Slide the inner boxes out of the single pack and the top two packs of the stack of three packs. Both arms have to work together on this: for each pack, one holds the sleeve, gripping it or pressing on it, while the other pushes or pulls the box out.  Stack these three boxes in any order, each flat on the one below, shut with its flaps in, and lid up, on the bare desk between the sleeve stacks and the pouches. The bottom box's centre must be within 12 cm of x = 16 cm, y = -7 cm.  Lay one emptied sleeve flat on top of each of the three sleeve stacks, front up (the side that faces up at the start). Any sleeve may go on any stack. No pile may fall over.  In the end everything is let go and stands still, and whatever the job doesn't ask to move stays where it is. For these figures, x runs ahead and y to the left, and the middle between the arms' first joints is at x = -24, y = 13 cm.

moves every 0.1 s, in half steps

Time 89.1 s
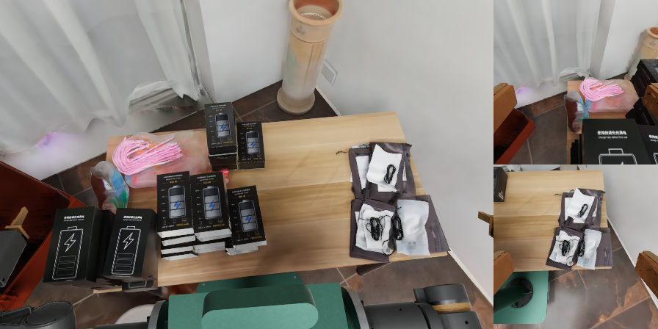C564 R625660303496582558600500507072e684645235 L377662304495540592600498506072e319678236

R499496512500504500500e496490504
R495486544500512502500e485466515
R490480585500524504500e468434532
R487480625500532502500e448408552
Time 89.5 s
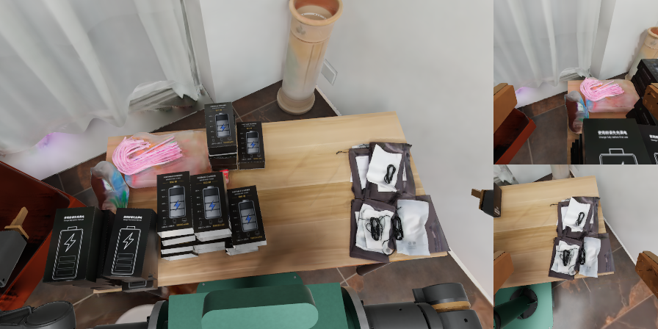C564 R623656317502581558600501494072e678635241 L377662304495540592600498506072e319678236

R484488661502536496500e426392579
R480504691507538490500e406390607
R472524710511534483500e386400632
R462546718516524477500e368422649
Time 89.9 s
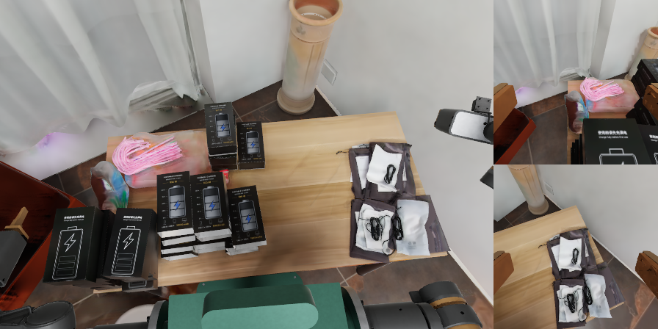C564 R617658360525575562595495469072e657614265 L377662304495540592600498506072e319678236

R444570714518512475500e358450658
R427594701516500473500e352480659
R408612678514488473500e352508649
R393624646512478477500e362532630
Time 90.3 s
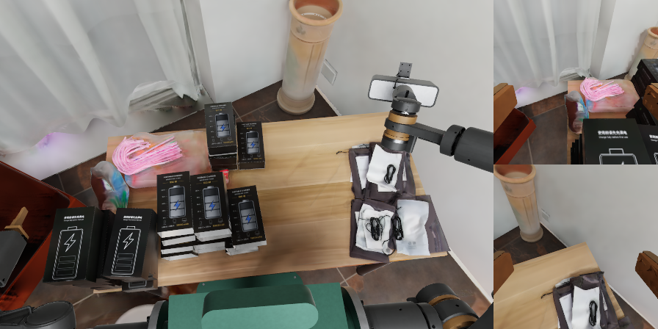C564 R598680402534560572594482471072e626611298 L377662304495540592600498506072e319678236

R389626610507474483500e378544607
R398616577503474486500e398548581
R422592548499480490500e424542556
R456552523498488494500e456524529
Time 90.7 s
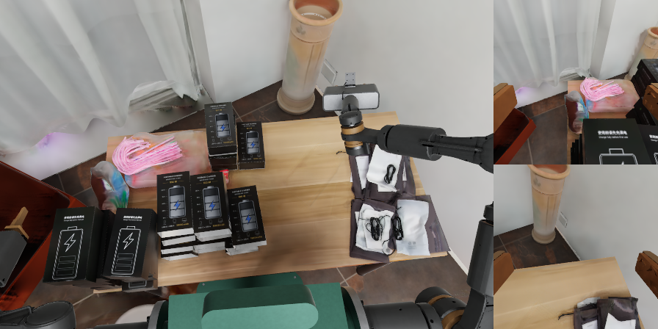C564 R577703417525557578596473488072e606619314 L377662304495540592600498506072e319678236

R487514509e485508509
R504496504
R506492504
R506492504
R504492502
R504494502
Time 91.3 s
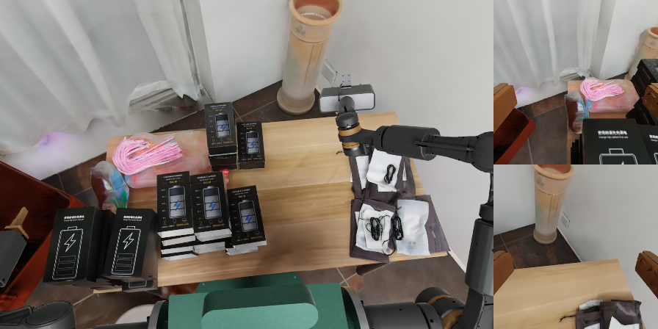C564 R576704417525557579596473489072e604620316 L377662304495540592600498506072e319678236

hold
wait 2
R493502508502500502500e496504504
R472506530506496506500e489516515
R446512554509490511500e482530531
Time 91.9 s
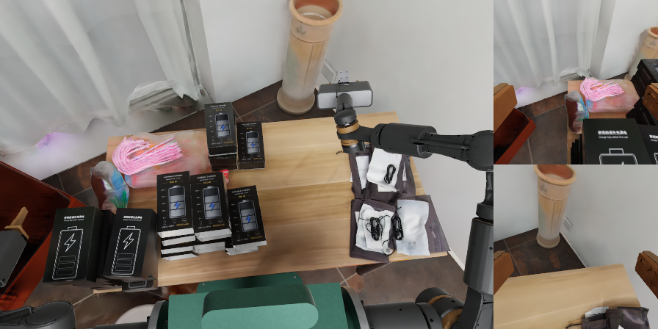C564 R572704422521554581597477490072e602623318 L377662304495540592600498506072e319678236

R422520572513486517500e475546542
R401532585514482521500e466562552
R383546585512478523500e460576557
R372562577508476525500e456588557
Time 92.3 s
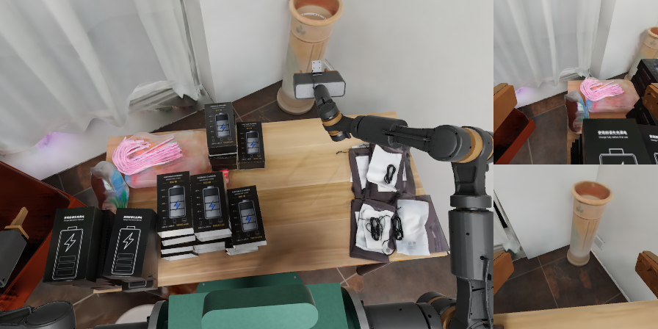C564 R549712441500548588600494503072e595637329 L377662304495540592600498506072e319678236

R365576564504474524500e454600553
R364592548498472522500e452608547
R372608528493474519500e451612538
R383618511489476517500e454616529
